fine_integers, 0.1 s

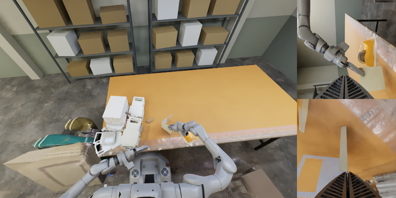R 575 -223 144, 44 45 -78, -72 69 0, 1. L 334 6 279, 44 -89 -14, -3 14 -99, 0. Camera -42 -29 1333, 64 0 -77, -3 -100 -3
57453,-22304,14351,-9731,22950,3478,148,33438,602,27863,-4542,21095,-18113,0

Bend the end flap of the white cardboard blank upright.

57450,-22392,13450,-9723,22993,3425,0,33459,610,27869,-4538,21106,-18101,0
